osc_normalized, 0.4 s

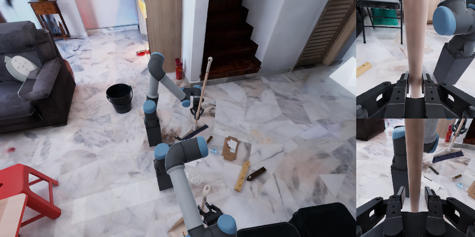R 140 -702 561, -10 88 -46, 99 14 7, 34. L 381 28 486, -29 -84 -47, -96 27 10, 18. Camera -94 -995 1653, 19 66 -73, 96 -28 0

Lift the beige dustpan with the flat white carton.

[0.000, 0.000, 0.000, 0.000, 0.000, 0.000, 1.00, 0.000, 0.000, 0.000, 0.000, 0.000, 0.000, 1.00]
